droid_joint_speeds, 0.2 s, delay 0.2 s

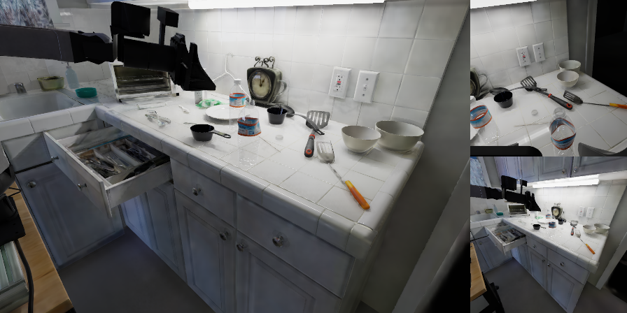R joints -32 101 95 -5 -13 5, 482 -257 250, 93 -33 -18, -36 -93 -13, 73. Camera 71 -776 388, 62 63 -47, 71 -70 0

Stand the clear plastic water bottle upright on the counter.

[0.00, 0.00, -0.01, 0.01, 0.00, 0.00, 0.00]
